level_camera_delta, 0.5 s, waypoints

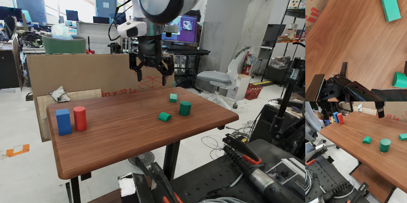R 13 182 585, 13 97 22, 92 -3 -40, 88. Camera 275, 3 40 92, 100 -8 0

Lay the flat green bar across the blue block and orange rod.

R592538585472470511500
